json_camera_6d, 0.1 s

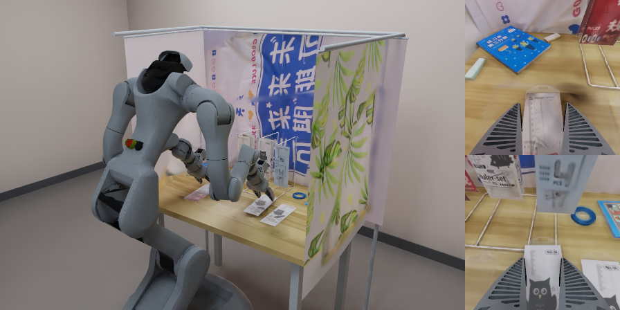R 165 208 2022, 33 56 76, 85 18 -50, 65. L -130 149 2168, 32 54 78, 87 17 -47, 82. Camera 915, 0 -94 -34
{"right": {"position": [0.165, 0.208, 2.022], "rotation": [0.412, -0.808, 0.420, 0.850, 0.176, -0.497], "gripper": 0.065}, "left": {"position": [-0.130, 0.149, 2.168], "rotation": [0.385, -0.827, 0.410, 0.867, 0.172, -0.468], "gripper": 0.082}}

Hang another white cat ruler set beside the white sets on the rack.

{"right": {"position": [0.165, 0.207, 2.022], "rotation": [0.412, -0.809, 0.418, 0.851, 0.178, -0.495], "gripper": 0.062}, "left": {"position": [-0.132, 0.149, 2.168], "rotation": [0.386, -0.826, 0.411, 0.867, 0.173, -0.468], "gripper": 0.082}}
